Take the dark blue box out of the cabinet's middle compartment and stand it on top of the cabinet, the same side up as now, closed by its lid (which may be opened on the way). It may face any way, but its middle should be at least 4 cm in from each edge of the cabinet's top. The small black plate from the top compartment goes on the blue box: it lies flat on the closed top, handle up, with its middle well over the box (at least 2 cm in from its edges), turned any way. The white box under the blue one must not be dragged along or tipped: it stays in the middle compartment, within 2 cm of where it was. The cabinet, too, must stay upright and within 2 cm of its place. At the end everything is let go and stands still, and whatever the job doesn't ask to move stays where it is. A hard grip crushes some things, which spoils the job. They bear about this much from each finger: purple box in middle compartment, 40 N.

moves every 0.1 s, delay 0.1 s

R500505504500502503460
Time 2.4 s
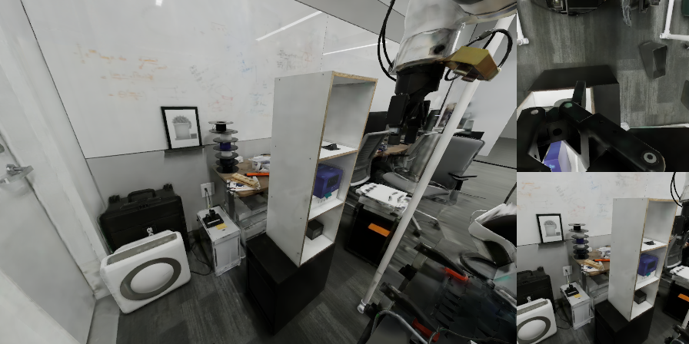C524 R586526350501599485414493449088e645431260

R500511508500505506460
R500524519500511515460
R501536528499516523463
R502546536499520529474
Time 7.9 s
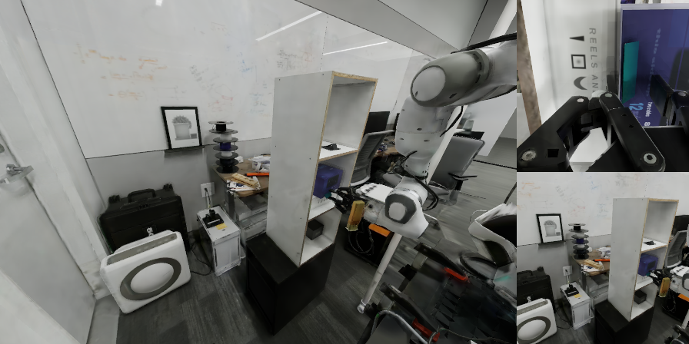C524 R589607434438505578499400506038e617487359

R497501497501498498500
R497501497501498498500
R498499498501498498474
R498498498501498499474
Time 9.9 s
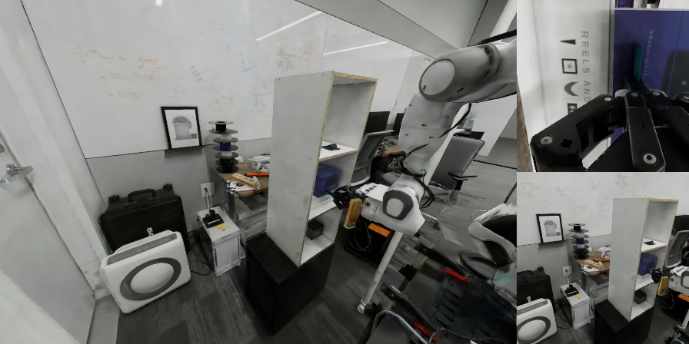C524 R587605437437505577497400504003e622485360

R500499497
R500500496
R500501496
R500501497
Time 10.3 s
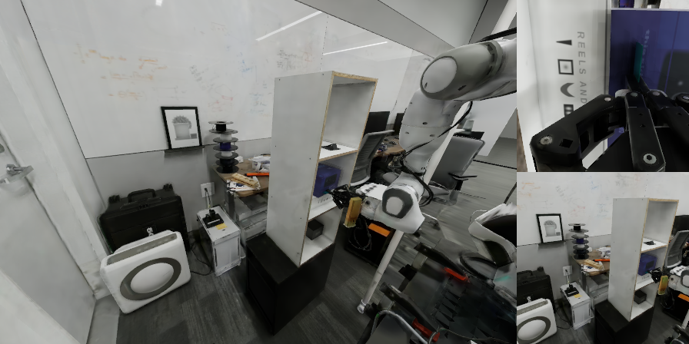C524 R587605436437506577496400504003e622484359

R501500498
hold
hold
hold
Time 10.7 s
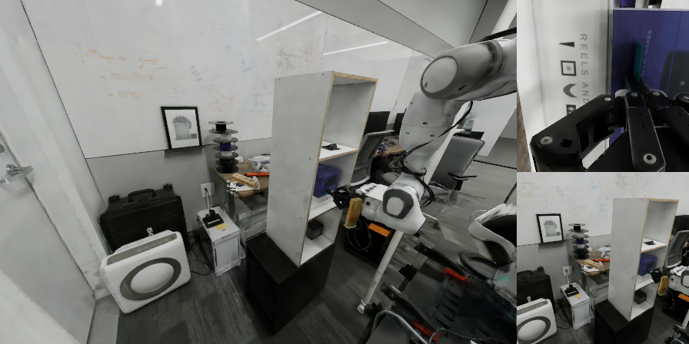C524 R587605436437506577496400505003e622483359

hold
R500493499
R501487497
R501473492
R502460488
R505451480500501500498
R509447474499501499498
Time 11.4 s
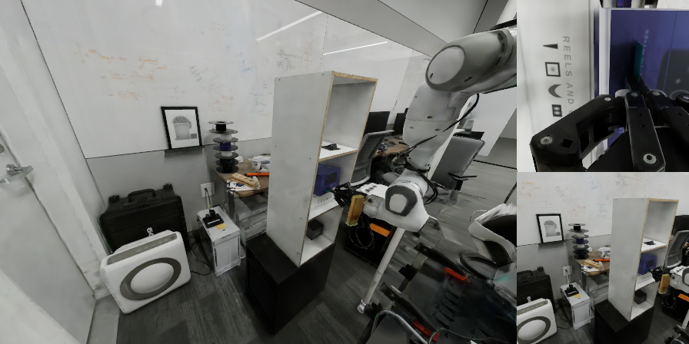C524 R587598433437506577497400505003e623476356

R514452468498502498498e512444471
R518458465497502497498e513448470
R519466469497502497498
R517471474498502498498
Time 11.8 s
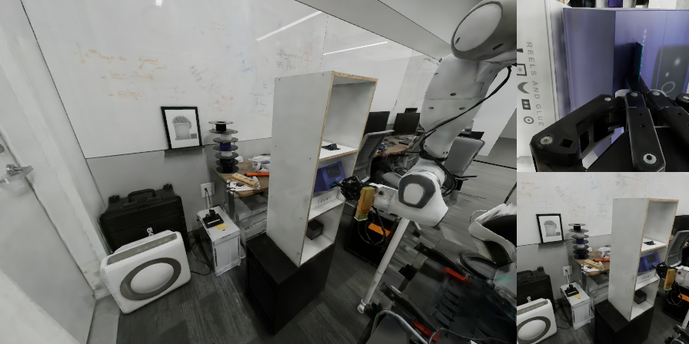C524 R591587424438509578495400507003e625464350

R512478482
R508483489500501499498
R505488496
R504491501
